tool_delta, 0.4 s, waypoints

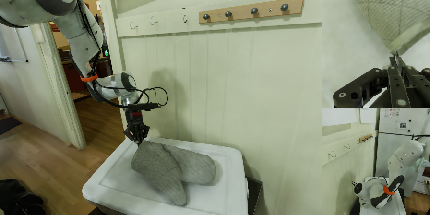R -126 458 659, 18 83 -53, -75 -24 -62, 7. Camera 191, -3 39 92, 100 7 0

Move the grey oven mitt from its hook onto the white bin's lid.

R476487525499506489493
